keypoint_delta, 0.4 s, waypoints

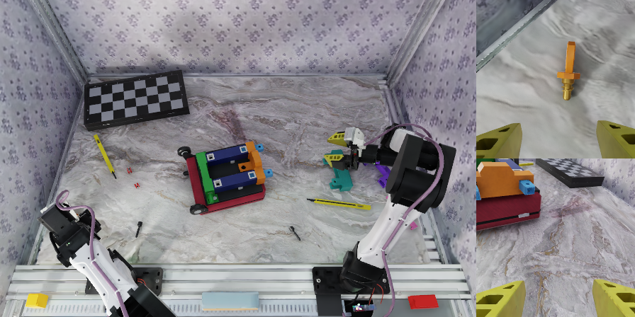R 273 849 530, -90 27 33, 30 -15 94, 48. L -456 907 306, -47 77 44, 70 2 71, 52. Camera 953, 0 86 50, 100 0 0

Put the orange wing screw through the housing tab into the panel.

R500500500498500496501499504 L491499513502479524489482525
